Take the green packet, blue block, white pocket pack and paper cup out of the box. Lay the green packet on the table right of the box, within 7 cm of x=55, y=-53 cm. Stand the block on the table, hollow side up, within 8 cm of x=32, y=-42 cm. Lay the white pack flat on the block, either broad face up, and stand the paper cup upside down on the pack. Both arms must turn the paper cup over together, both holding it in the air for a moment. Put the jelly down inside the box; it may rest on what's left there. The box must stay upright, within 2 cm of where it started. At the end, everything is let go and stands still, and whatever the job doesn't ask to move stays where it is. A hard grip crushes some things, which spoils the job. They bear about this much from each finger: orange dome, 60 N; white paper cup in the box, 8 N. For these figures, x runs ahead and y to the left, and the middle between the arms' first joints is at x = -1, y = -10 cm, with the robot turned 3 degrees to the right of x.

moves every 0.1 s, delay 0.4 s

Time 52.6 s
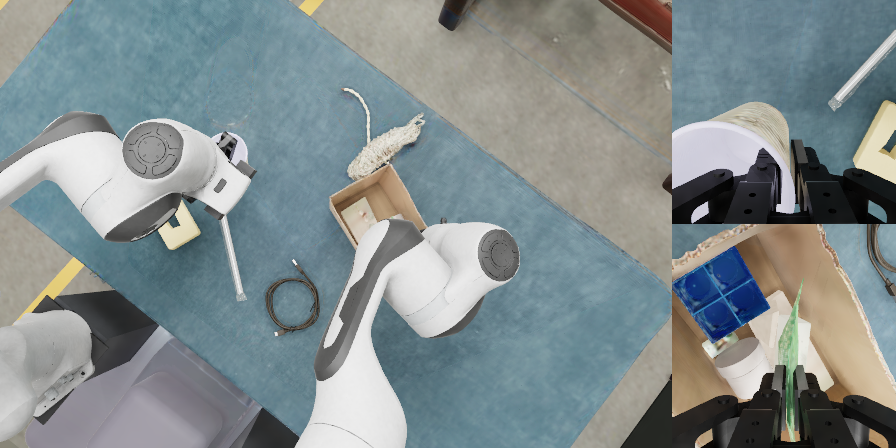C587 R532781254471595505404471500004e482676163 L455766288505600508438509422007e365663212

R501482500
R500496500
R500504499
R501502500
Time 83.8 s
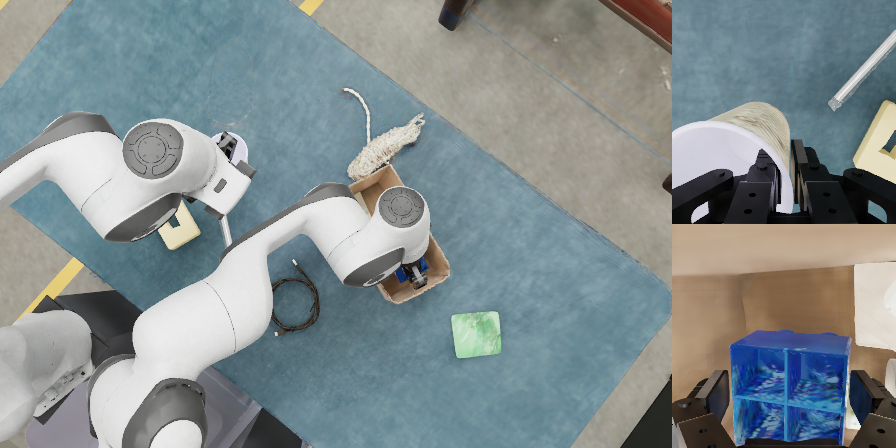C587 R538816247511596475458527587068e439709200 L455766288505600508438509422007e365663212

R500503500500500500490
R500503500
R500503500
R500503501
R500503500
R500503500
R500503500
R500503500
R500503500
R500503500
R500503500
R500503500
R500503500
R500493501
R500484501
R500474501
R499469500
R499466500
R499464500
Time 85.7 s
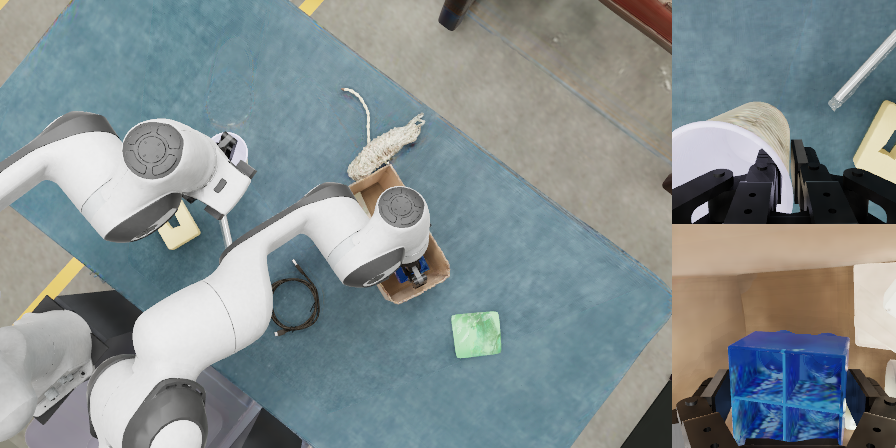C587 R538815248511596475458527587064e439709200 L455766288505600508438509422007e365663212

R499454501
R499448501
R499446501
R498448501
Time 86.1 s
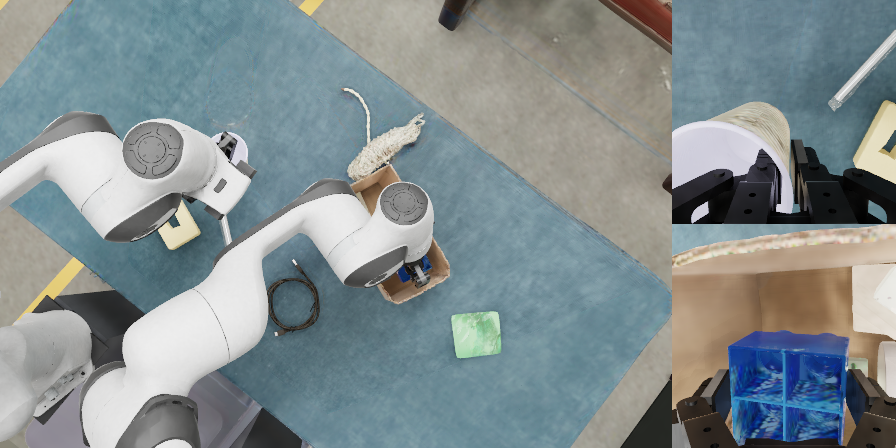C587 R538803248511596475458527587064e438703197 L455766288505600508438509422007e365663212

R499456501
R499462501
R500479499
R500492498
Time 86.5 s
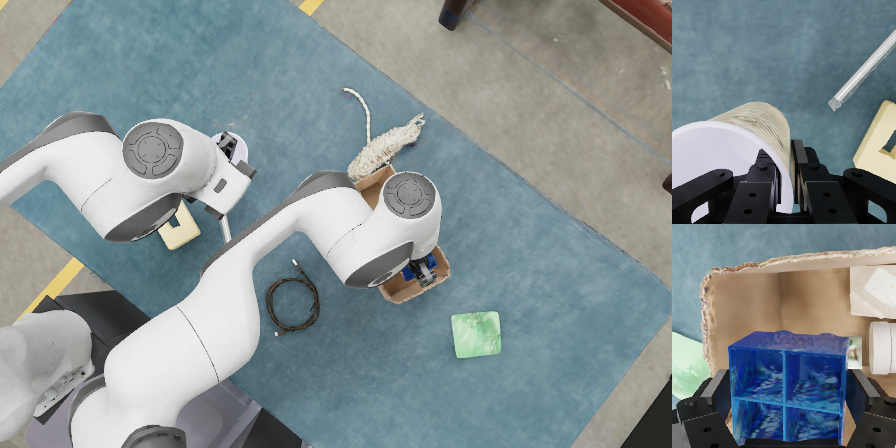C587 R537781249511596476458527587064e438696192 L455766288505600508438509422007e365663212

R500500498
hold
R501497500
R501498499
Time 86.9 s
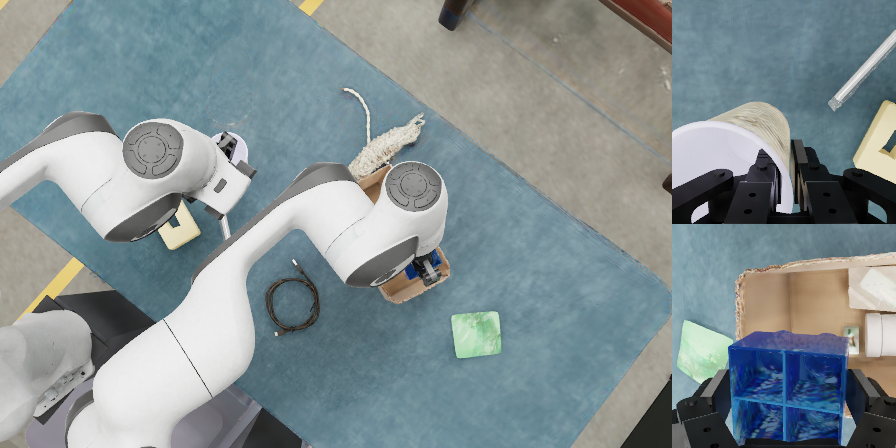C587 R537772250511596476458527587064e438693189 L455766288505600508438509422007e365663212

hold
hold
hold
hold
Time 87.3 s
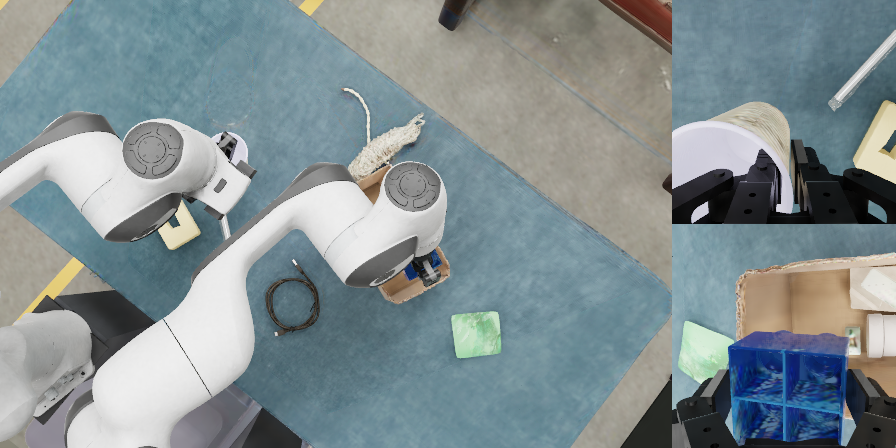C587 R537772250512596475458527587064e437692189 L455766288505600508438509422007e365663212

R497500485500497500490
R494500470500495500490
R492500468501495500490
R492500470501495500490
R494500470500494499490
R493501464500493500490
R495501478501495500490
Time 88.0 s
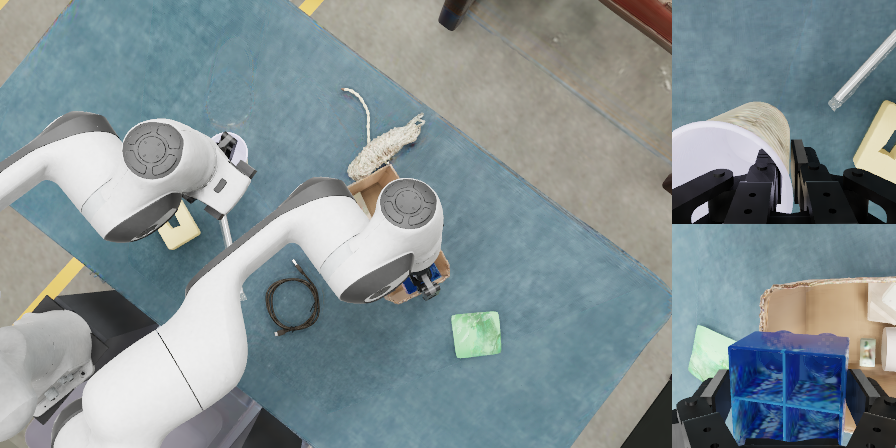C587 R535772240512596475454527584064e433690185 L455766288505600508438509422007e365663212

R495500479501496500490
R496500473500495500490
R492501462500494500490e484488473
R495501477501496500490e491491480
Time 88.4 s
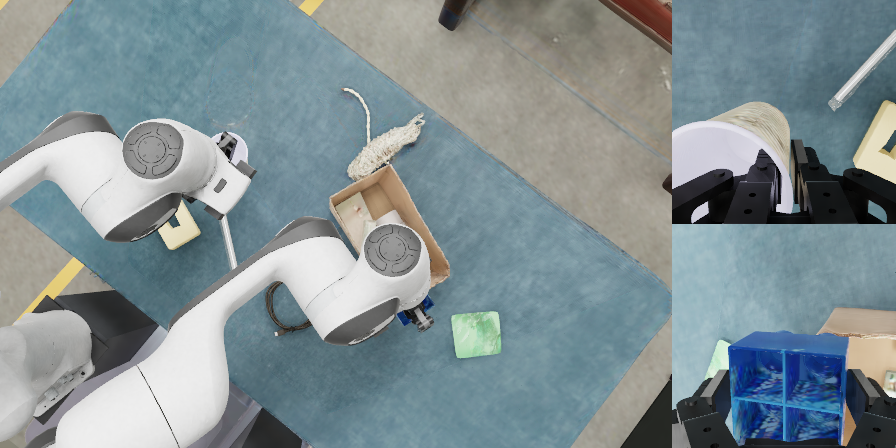C587 R532771230515596476448528581064e427685177 L455766288505600508438509422007e365663212

R495501480501496500490
R496500474500494500490
R493501462500493500490
R493501477501496499490
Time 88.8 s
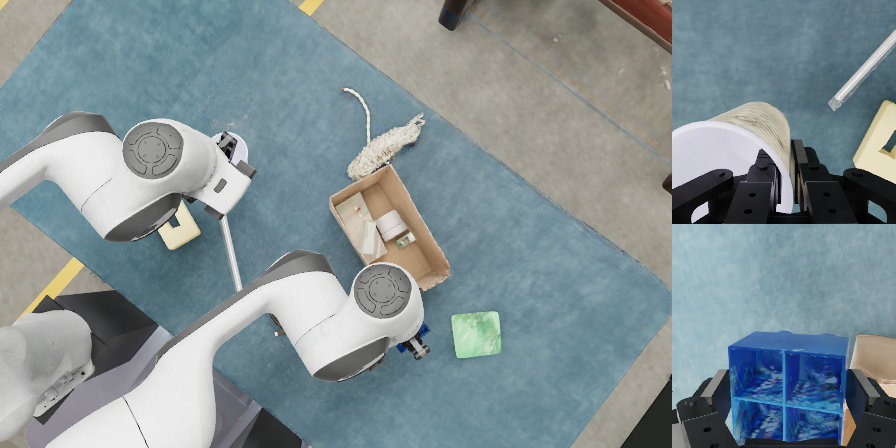C587 R530771217516596478442528577064e421682169 L455766288505600508438509422007e365663212

R495500479501496499490
R495500474500494500490
R493501462500494501490
R495501478501496500490
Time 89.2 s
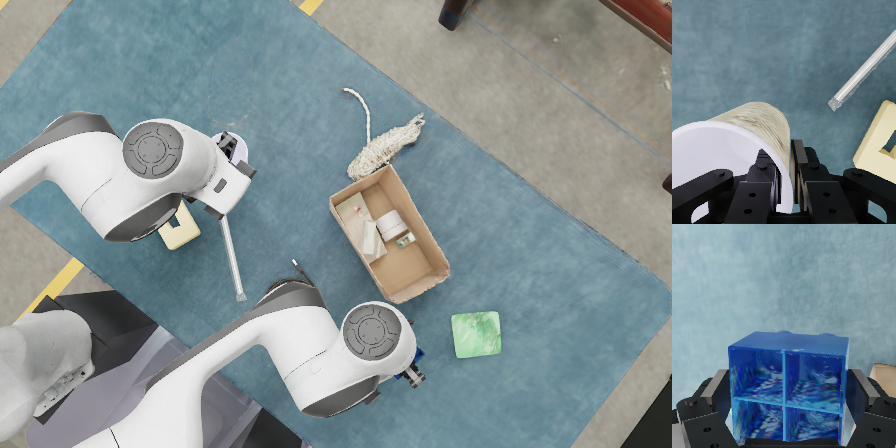C587 R527771206518596479437528573064e415681162 L455766288505600508438509422007e365663212

R495502481501495500490
R495504474500493500490
R493506462500493500490
R495519476501491499490
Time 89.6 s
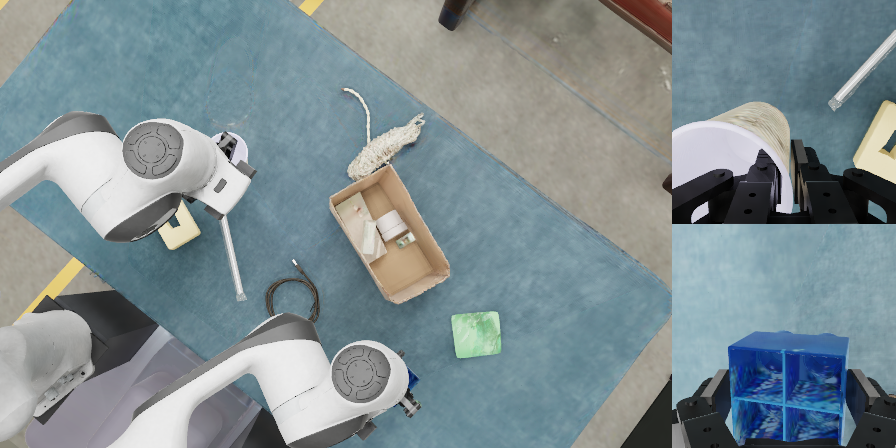C587 R525771196519596480433528568064e409682156 L455766288505600508438509422007e365663212

R497530491501489500490
R500536496501489500490
R502536499500491500490e515491508
R502535505501491500490e519491512
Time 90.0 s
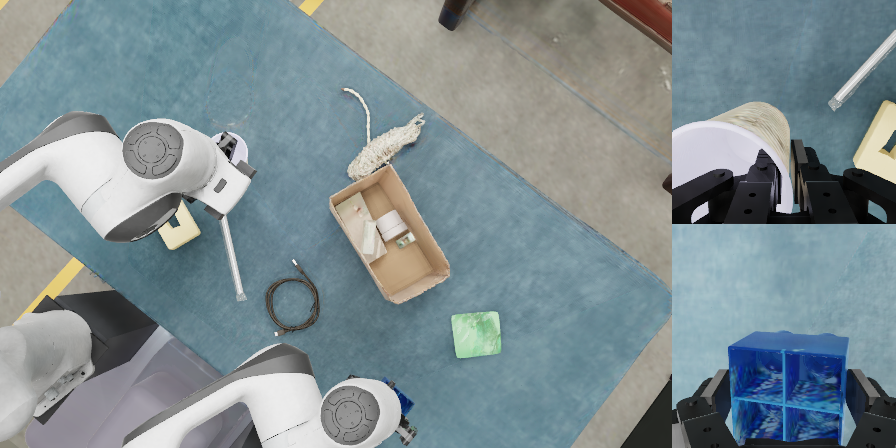C587 R523774184521596482425528560064e405683151 L455766288505600508438509422007e365663212

R502537508500491500490
R503523504501494500490
R503523504500495500490
R502527506500492500490
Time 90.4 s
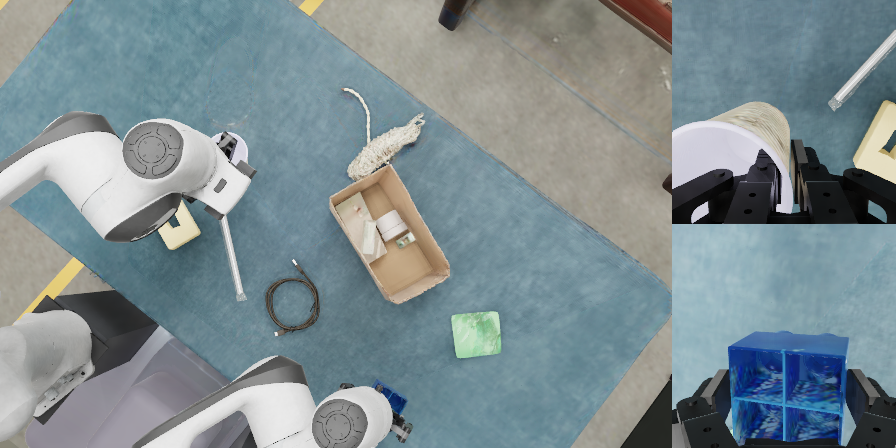C587 R522787184523596485418527550064e408680149 L455766288505600508438509422007e365663212

R501535506500492500490
R503524503501495500490
R503517503500496500490
R501516504500497500490e516500513
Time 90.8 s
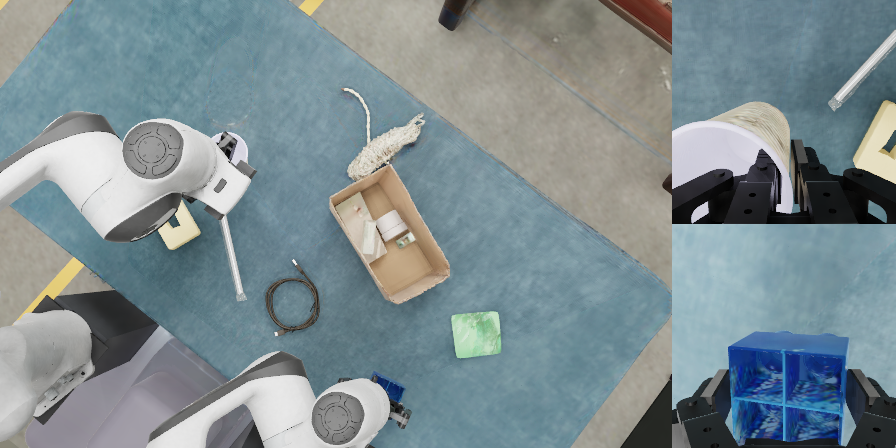C587 R523800186524596487412527540064e418676154 L455766288505600508438509422007e365663212

R500517503500497500490e518500514
R502513502
R500510503
R500509501
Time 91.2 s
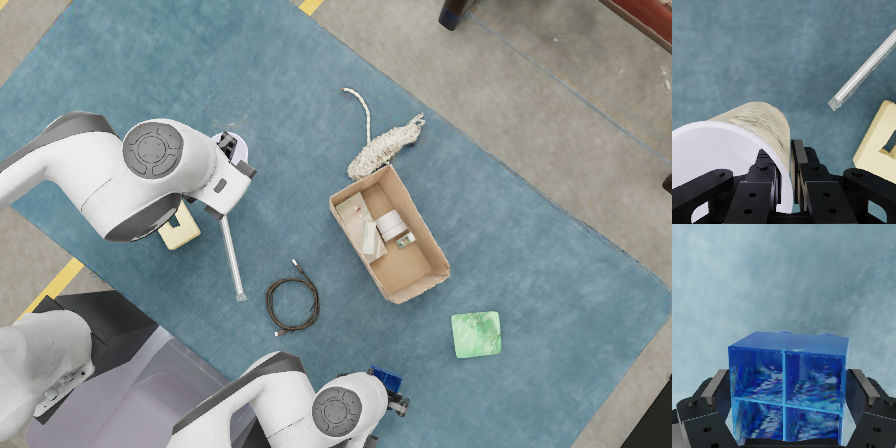C587 R523807187525596489410527535064e429672158 L455766288505600508438509422007e365663212

R501508501
R500508502
R500508502
R500507501
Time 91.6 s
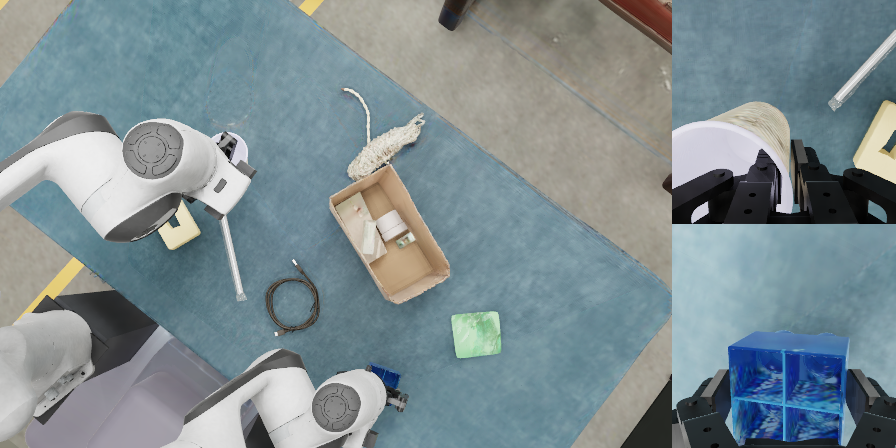C587 R523813187525596490409527533064e435672162 L455766288505600508438509422007e365663212

R500504501501500500521
R500501502501500500521
R499500502500499500520e496502502
R499500501500499500512e495502502
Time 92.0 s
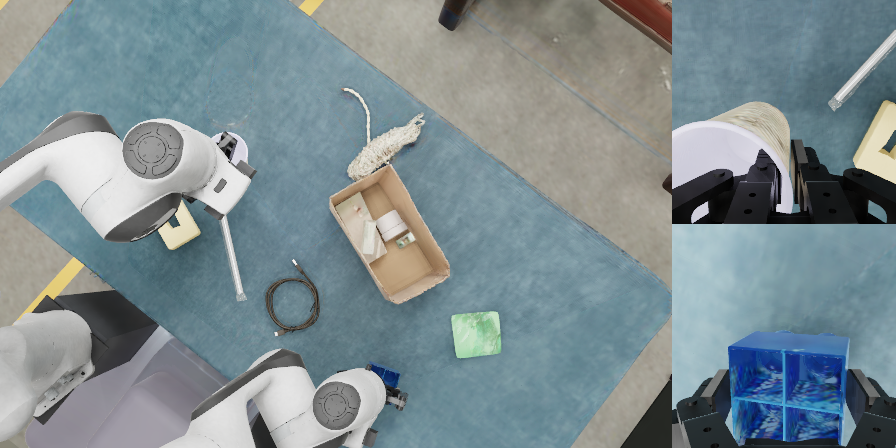C587 R524816187525596490410527533064e438672164 L455766288505600508438509422007e365663212

hold
hold
hold
hold
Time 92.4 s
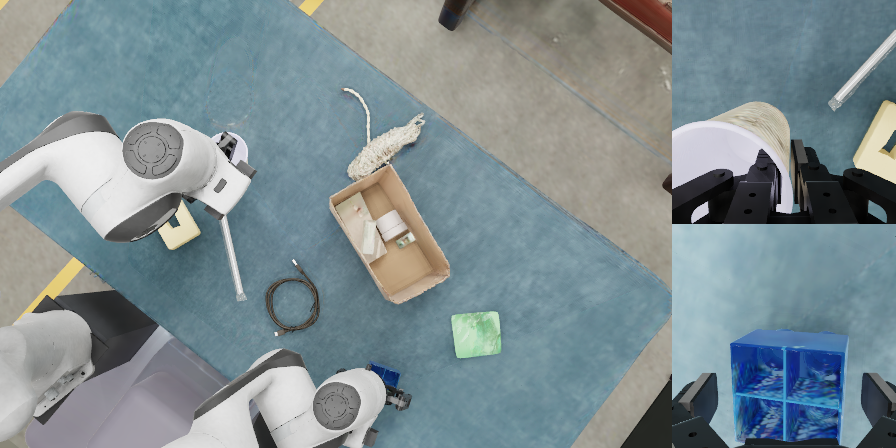C587 R524816187525596490409527532083e439672164 L455766288505600508438509422007e365663212

R497488501
R494476502
R491466506
R491465508499500501500
R495462517498501504500
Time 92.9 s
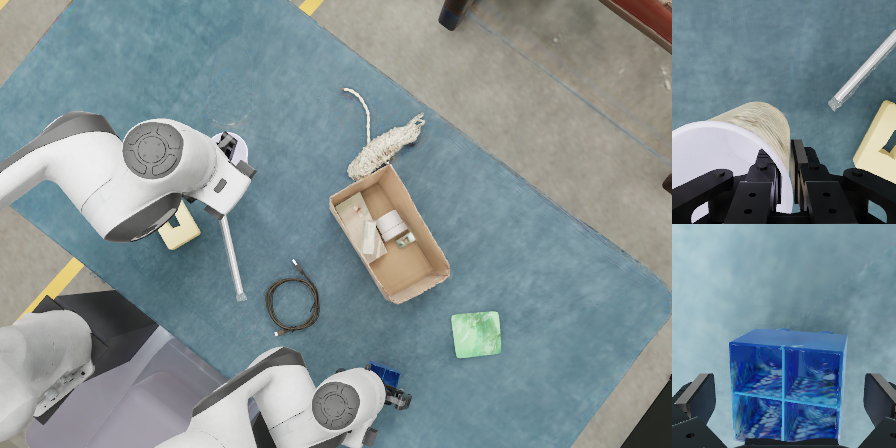C587 R523815188525596490409527532085e435673163 L455766288505600508438509422007e365663212

R499459527497501506500
R501457535496501507500e488509506
R501459534496501508500
R501466538496500508500
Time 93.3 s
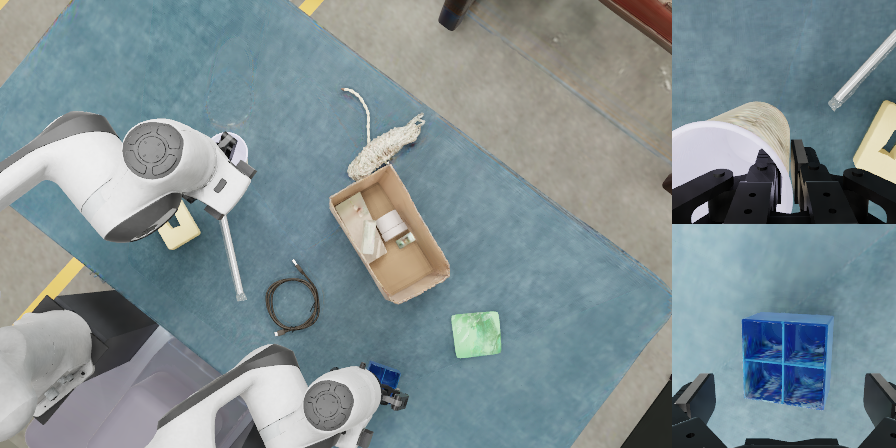C587 R520803191524596490409526532085e422675157 L455766288505600508438509422007e365663212

R502470543496500507500
R500482543497501506460
R500489538497501505460
R500495533497500505462
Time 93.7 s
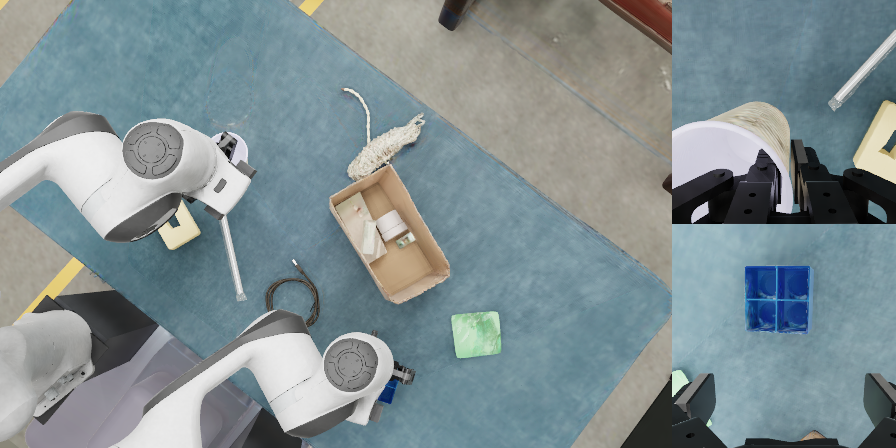C587 R521784206513598484407518531085e419677159 L455766288505600508438509422007e365663212

R500497535498500504471
R501499537498500504481
R500502535498500504490
R500503536498500504500
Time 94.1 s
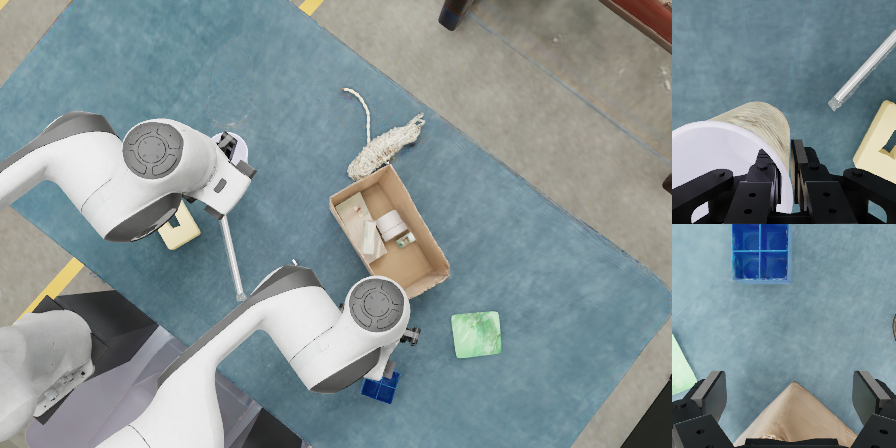C587 R521779222505598480406511531063e429676165 L455766288505600508438509422007e365663212

R500502537498500503500
R499504537498500503500
R499505537498500503500
R500503534498500504500
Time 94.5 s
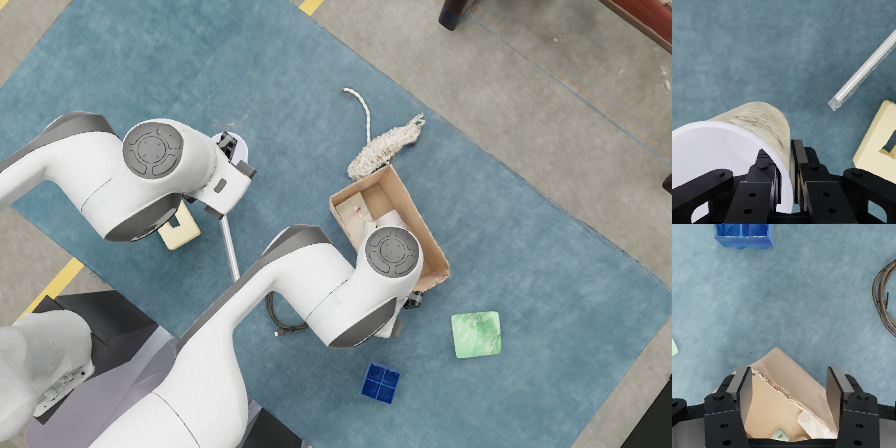C587 R522779234501598478405508531044e437678172 L455766288505600508438509422007e365663212

R500502529498500504500
R499502524499500503500
R498502513
R498502510
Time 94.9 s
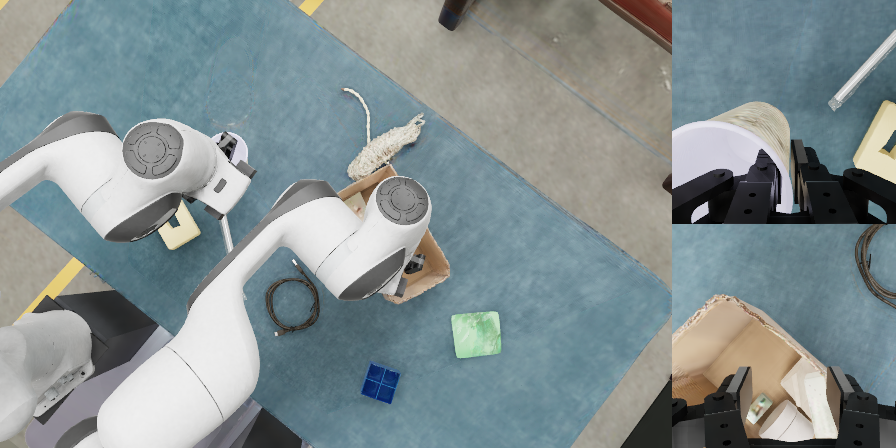C587 R523780249497597476405505531044e442685183 L455766288505600508438509422007e365663212

R498502511499500501500
R498502514
R498503512499500502500
R498502509e508504504
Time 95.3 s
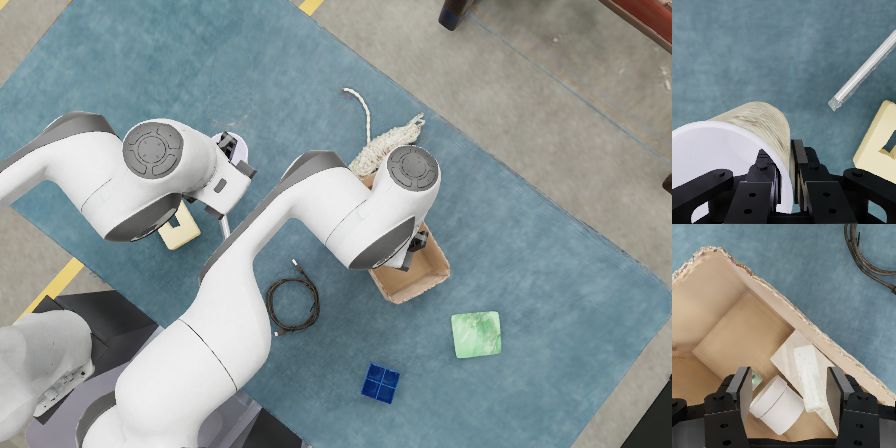C587 R523781256494597475405502531044e446691189 L455766288505600508438509422007e365663212

R499501508
R499501508
R497502508
R497502506499500501500
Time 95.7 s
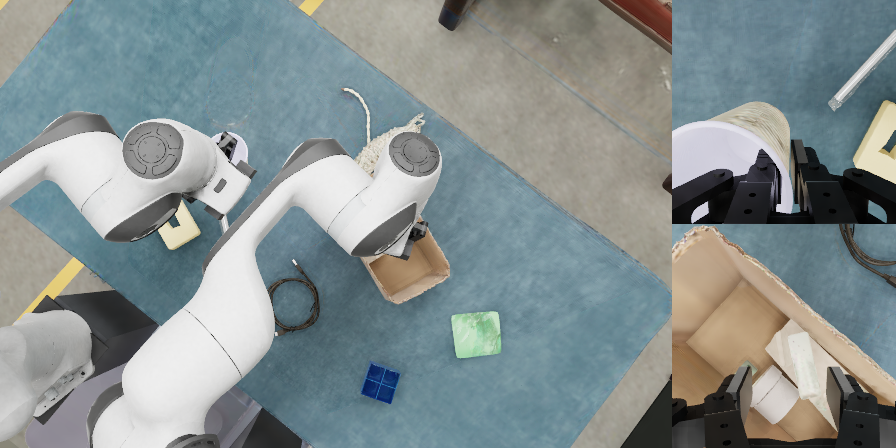C587 R523781261492596474405501532044e448694192 L455766288505600508438509422007e365663212

R498502503
R499501502
R498501502
R496502502
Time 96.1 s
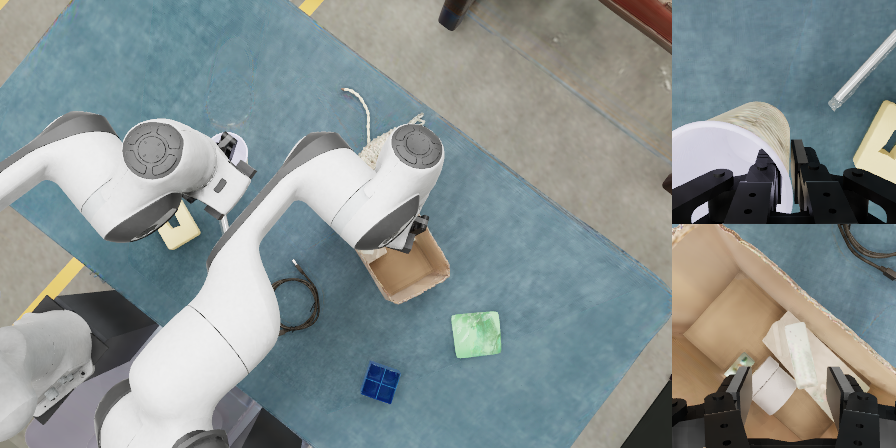C587 R523781263492596473405501532044e450695193 L455766288505600508438509422007e365663212

R497502501
hold
hold
hold
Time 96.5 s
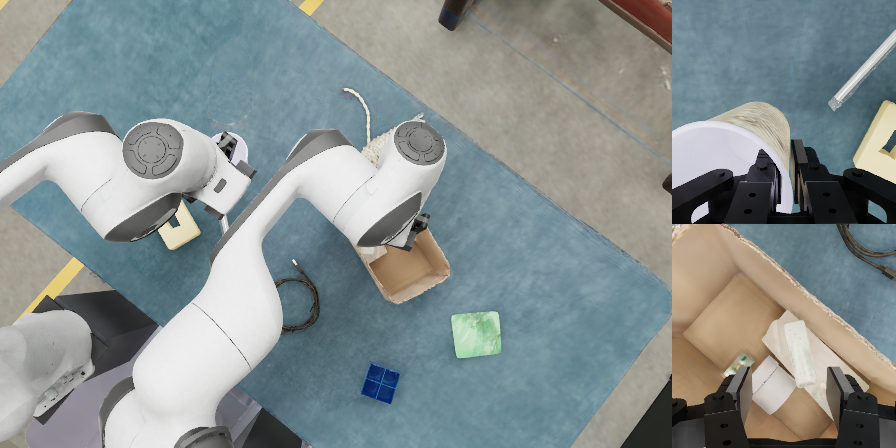C587 R524781264492596473405501532044e451695193 L455766288505600508438509422007e365663212

hold
R498513499499500500500
R496526498497500501500
R496537498
R498538500
R499521500
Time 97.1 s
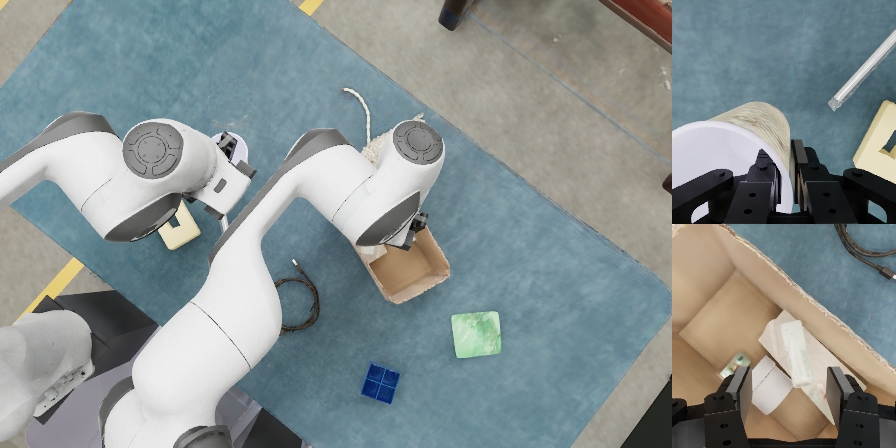C587 R523782264491596473405500532044e450697194 L455766288505600508438509422007e365663212

R498521500
R498527501
R499524500
R500520499
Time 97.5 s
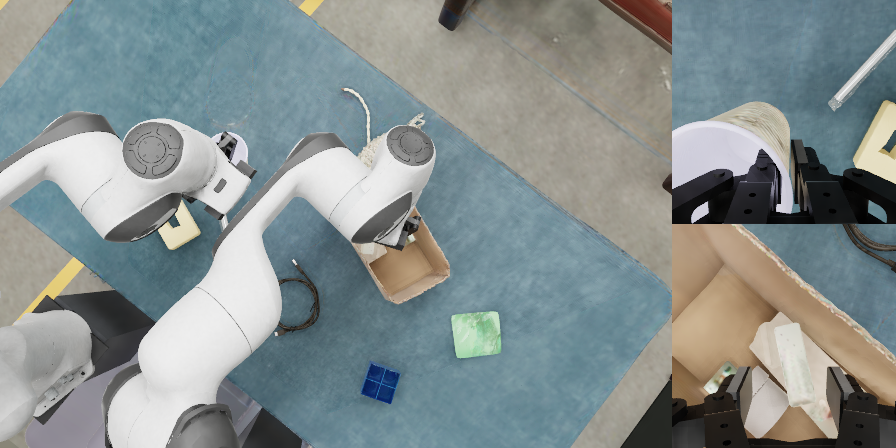C587 R522796263491595470405500532044e450701197 L455766288505600508438509422007e365663212

R499513501
R499518500e507503502
R500522500e507505503
R500511501500500500460
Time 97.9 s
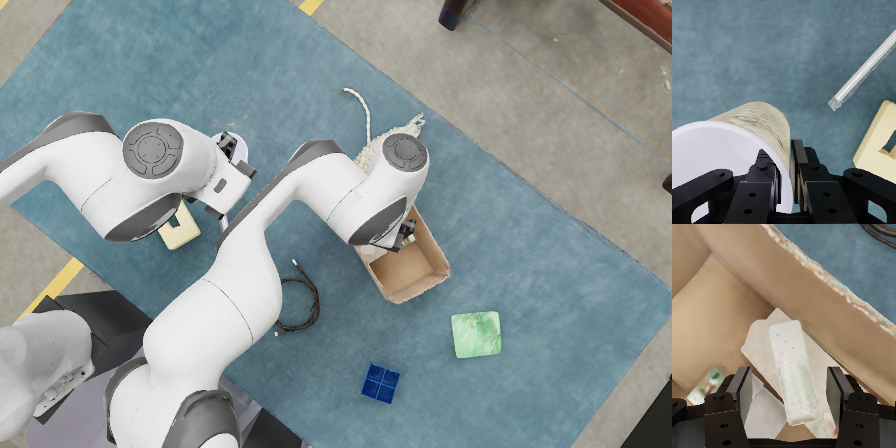C587 R521805262491595470405501532044e449704199 L455766288505600508438509422007e365663212

R500501501499500500460
R499501501500500500460
R499501500500500500468
R497503500500500501478
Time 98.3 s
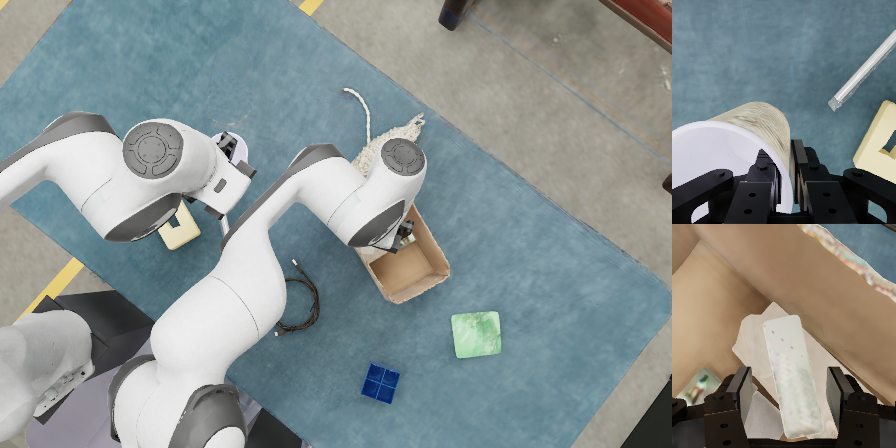C587 R521812262490595471405500532040e451706200 L455766288505600508438509422007e365663212

R496503500500500501482
R497503500500500501482
R497503500500501501482
R497503500
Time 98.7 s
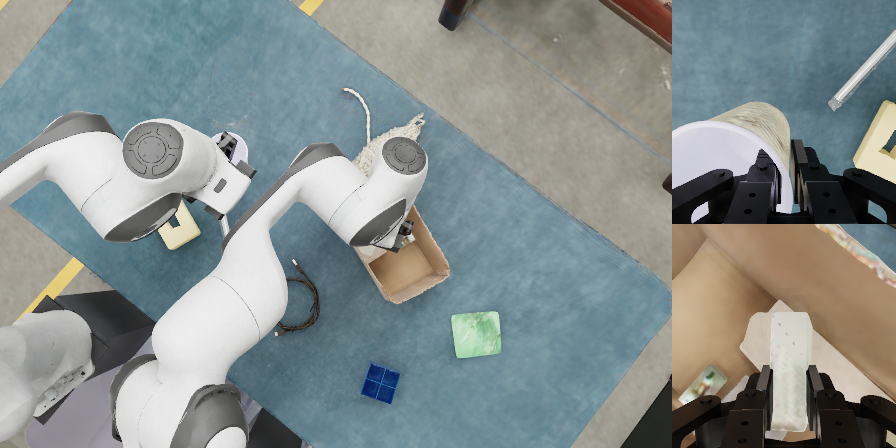C587 R522811263491595471405501531018e451706200 L455766288505600508438509422007e365663212

R497503500
R497503500
R497503500
R497492500
R497480500
R498469500
R501465500500500499484
R502460500499500500484
R503455500499500500484
R504445502
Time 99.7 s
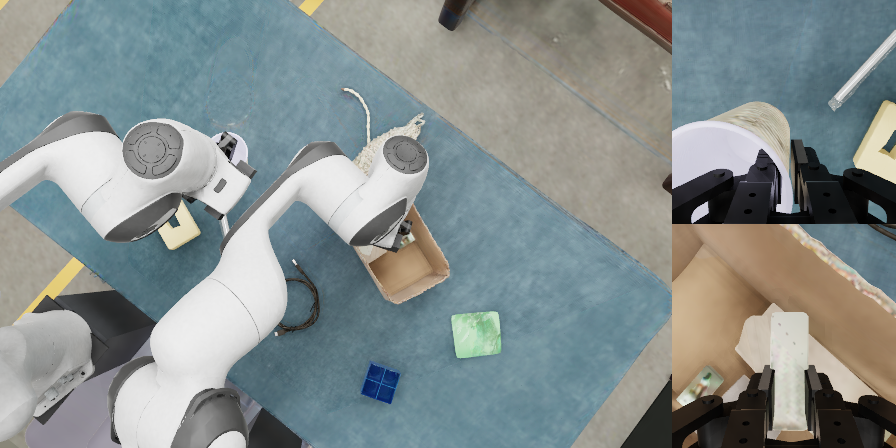C587 R521807263490595471405499532016e451704199 L455766288505600508438509422007e365663212

R505442501
R504451501e511484488
R504460501e511488491
R503480500
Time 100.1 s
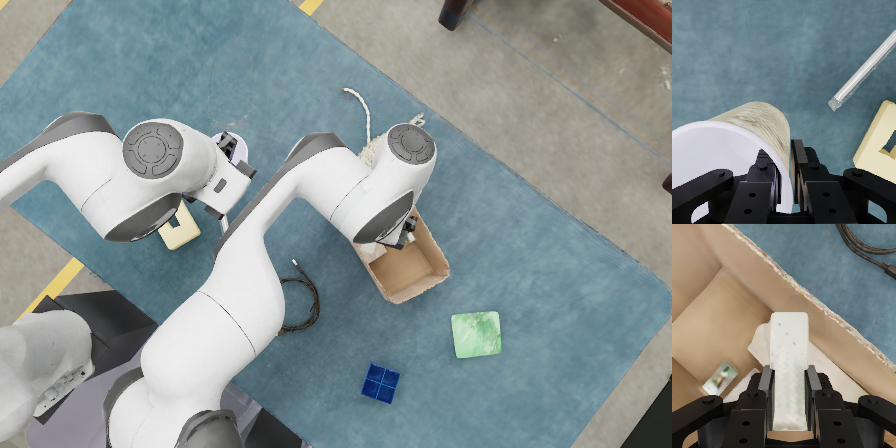C587 R521790263490595471405499532016e452698195 L455766288505600508438509422007e365663212

R502493500
R501502500
hold
R501497500
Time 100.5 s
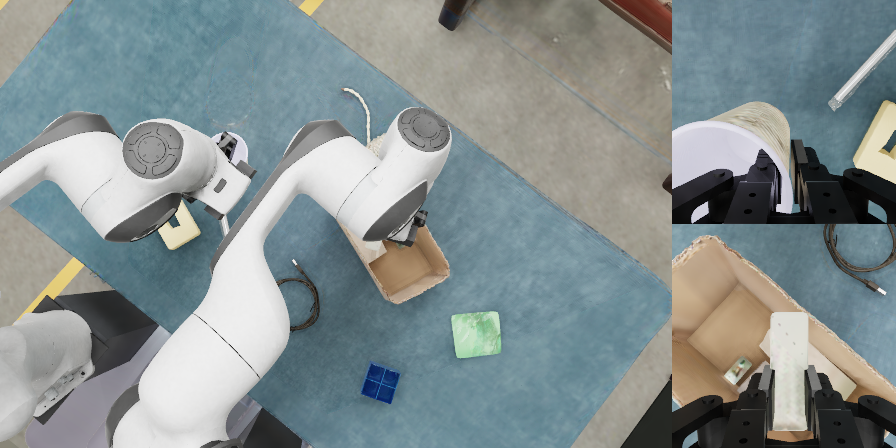C587 R523770264489595471405499532016e455693191 L455766288505600508438509422007e365663212

R501497500
R501498499
hold
hold
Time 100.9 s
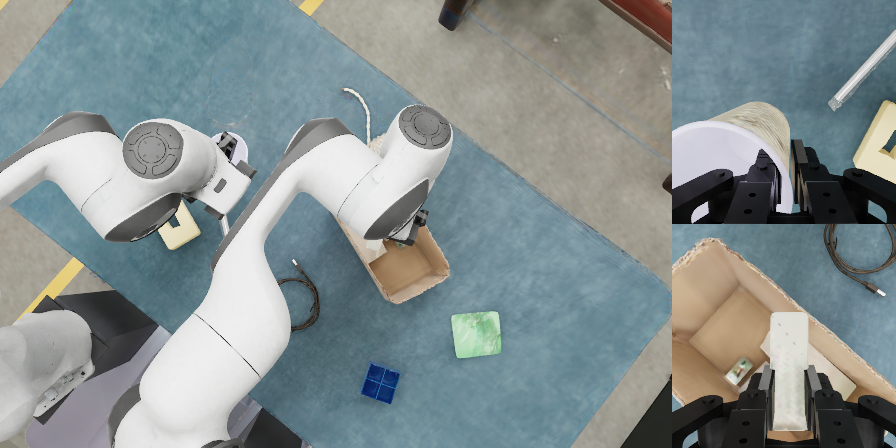C587 R523771264489595470405499532016e455693191 L455766288505600508438509422007e365663212

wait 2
R502500485501500502490
R504501471502500505490
R505501468503500506490
R505500470503500506490
R503501470502499505490
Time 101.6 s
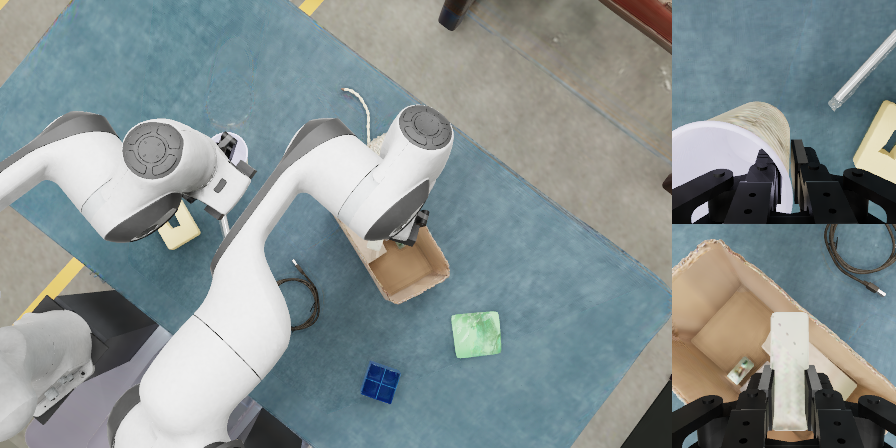C587 R523770263489595470405499532016e455691189 L455766288505600508438509422007e365663212

R504502464502499506490
R505501463503500507490
R505500465503500507490
R505501466502500506490
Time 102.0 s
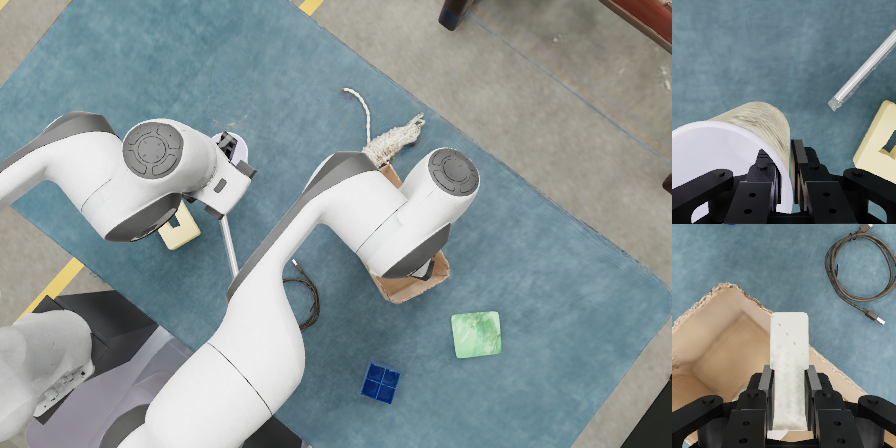C587 R525770249480594473406489532016e456683182 L455766288505600508438509422007e365663212

R504501466502500506490
R504501466503500506490e512486475
R505500465503500507490e513486474
R505500464503500507490
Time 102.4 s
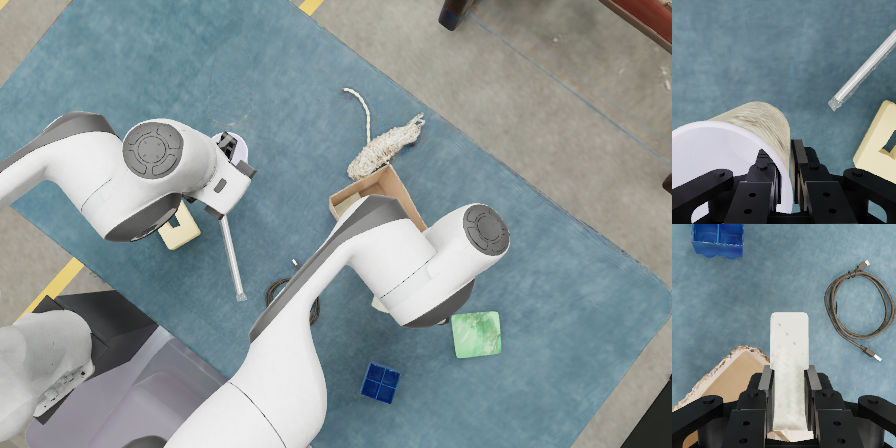C587 R527771234471593477408479532016e459677173 L455766288505600508438509422007e365663212

R506501465502500507490
R504501466502499506490
R505500466503499506490
R505500465503500507490
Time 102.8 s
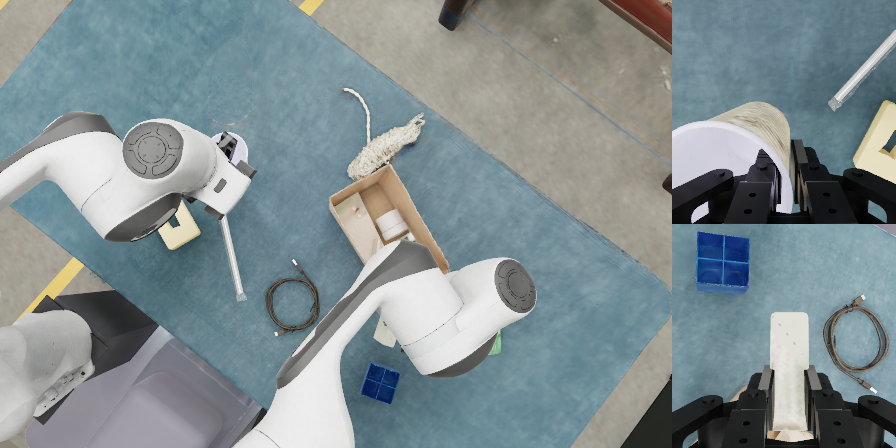C587 R528771219461590481411468532016e463672164 L455766288505600508438509422007e365663212

R505500464502500507490
R505507467503500510490
R504513471505500513490
R504513481504501510490
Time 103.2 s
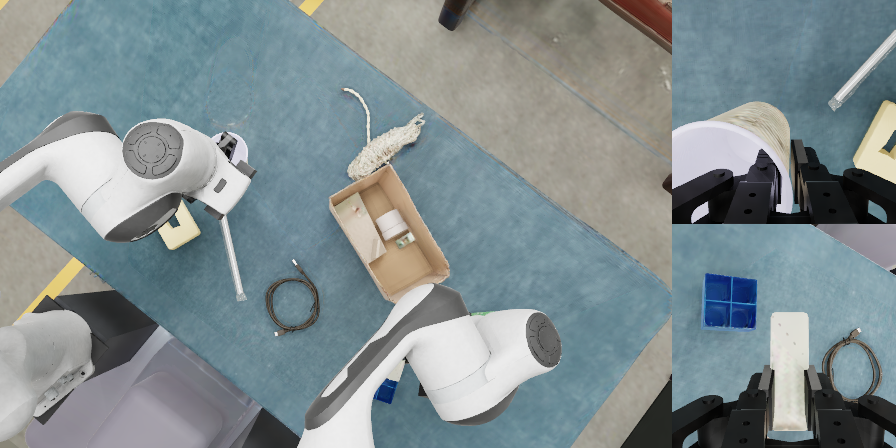C587 R530771204453587484414459530016e466670158 L455766288505600508438509422007e365663212

R502519496503500510490
R497523509505499514490
R500531507505500516490
R504529505504500513490
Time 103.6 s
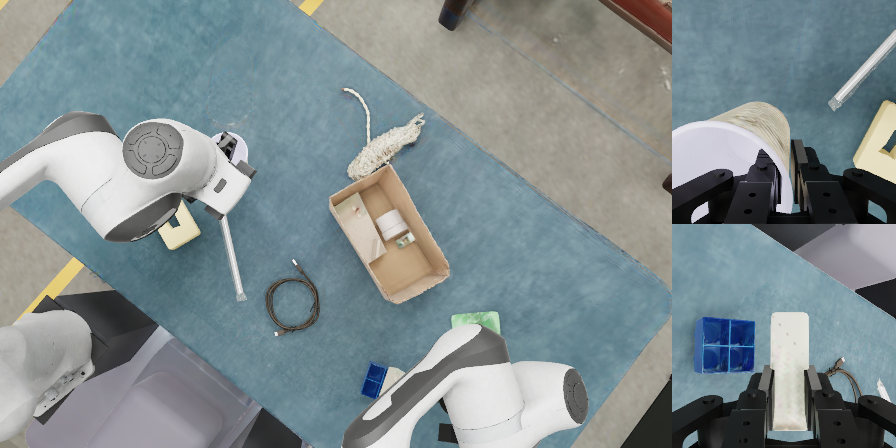C587 R532775190440579489422445528016e471672161 L455766288505600508438509422007e365663212

R500514510504500509490
R500507509503500506490
R501510504502501506490
R501510503502500505490
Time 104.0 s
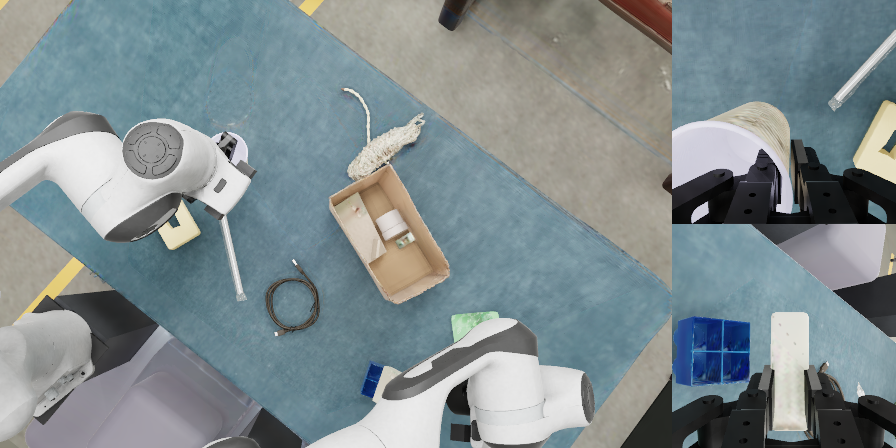C587 R531785192427568492432430524016e478681173 L455766288505600508438509422007e365663212

R501509505502500505490
R500507504501500504490
R501506503501500504490e511507501
R502507503502500503490e510507500
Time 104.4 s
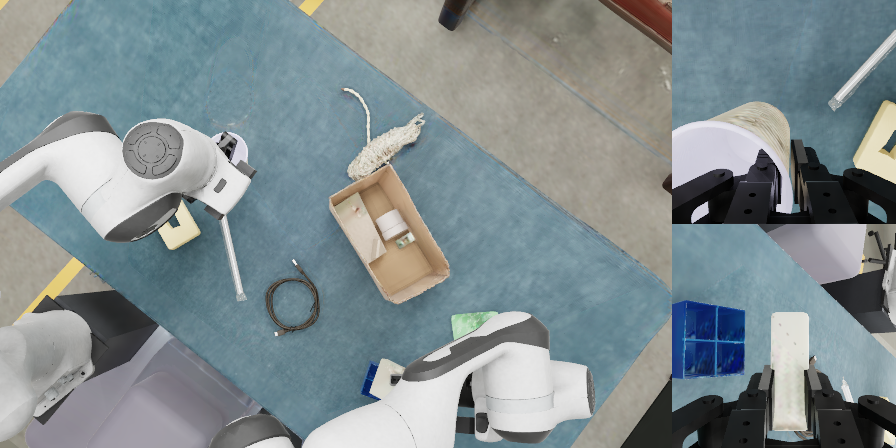C587 R530789195421561495440423522016e484687177 L455766288505600508438509422007e365663212

R501506503502500503490
R500505502
R501503502
hold
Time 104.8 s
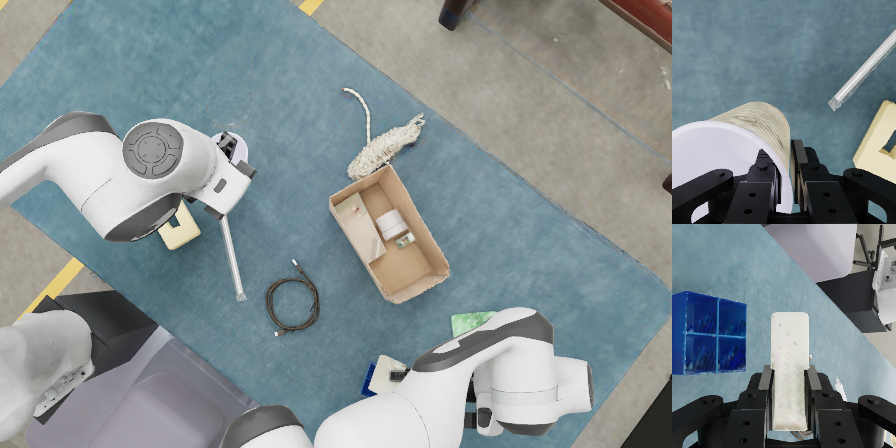C587 R530793196418557496444420520016e487691179 L455766288505600508438509422007e365663212

hold
hold
hold
hold
